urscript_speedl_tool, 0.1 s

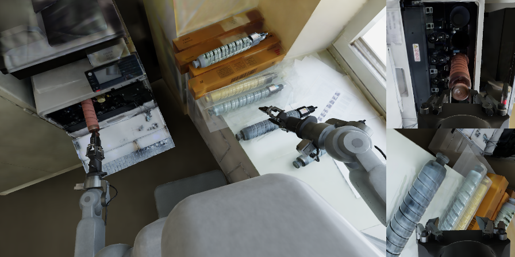R 286 698 321, -36 71 60, -69 -64 33, 76. L -438 826 279, -17 0 99, -1 -100 0, 33. Camera 839, 0 94 35, 100 0 0

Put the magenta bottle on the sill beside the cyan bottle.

speedl(in_tool([0.070, 0.108, 0.079, -0.32, 0.19, -0.12]), a=5) # right
rq_move(37) # right
speedl(in_tool([-0.042, -0.003, -0.135, 0.00, 0.00, 0.00]), a=5) # left
rq_move(255) # left
